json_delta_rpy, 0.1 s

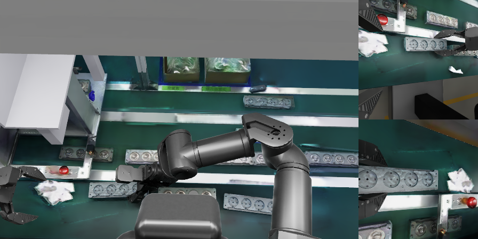R 263 176 39, -4 50 -86, 100 8 0, 54. L 190 422 169, 0 -50 -87, -100 0 0, 108. Camera -7 -16 1155, 45 2 -90, 4 -100 -1

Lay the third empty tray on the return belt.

{"right": {"position": {"x": -0.5, "y": 0.2, "z": 8.6}, "rotation": {"roll": -0.1, "pitch": 0.0, "yaw": -0.2}, "grip": 0.37}}
